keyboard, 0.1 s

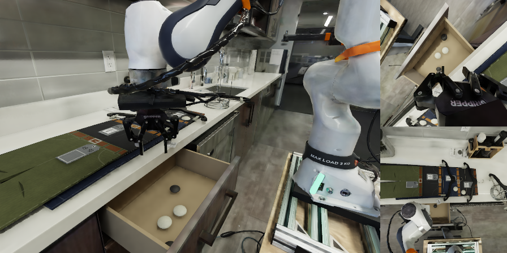R -91 255 447, 3 100 -2, -98 3 -18, 60. Camera 523, 1 37 93, 100 -3 0

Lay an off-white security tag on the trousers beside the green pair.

> d7 f10 s8 e2 x1
